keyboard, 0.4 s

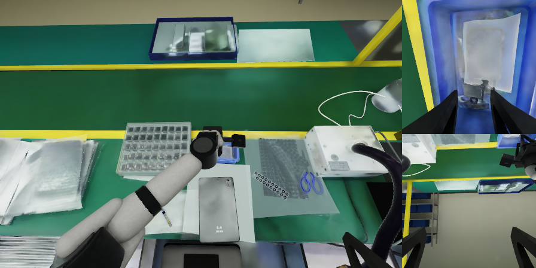R 236 272 -22, 4 61 79, -100 -1 6, 89. L 36 604 271, 14 97 20, -7 21 -97, 34. Camera 652, -2 88 47, 100 3 0

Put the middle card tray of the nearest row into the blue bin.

L> a27 r50 s7 k1 l1 x5
